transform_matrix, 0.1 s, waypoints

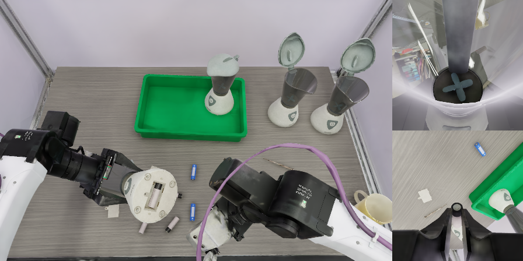R 177 -77 243, 20 33 -92, 68 63 38, 13. L 204 140 254, -3 -74 -67, 89 -32 32, 61. Camera -3 7 850, 50 -1 -86, -1 -100 1
right matrix: -0.704 0.681 0.202 0.177 0.703 0.628 0.332 -0.077 0.099 0.376 -0.921 0.243; gripper: 0.013
left matrix: 0.453 0.891 -0.026 0.204 0.587 -0.321 -0.743 0.140 -0.671 0.322 -0.669 0.254; gripper: 0.061

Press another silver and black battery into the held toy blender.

right matrix: -0.810 0.534 0.240 0.169 0.577 0.659 0.483 -0.049 0.100 0.530 -0.842 0.275; gripper: 0.000
left matrix: 0.459 0.888 -0.020 0.203 0.587 -0.320 -0.743 0.140 -0.667 0.329 -0.669 0.254; gripper: 0.021
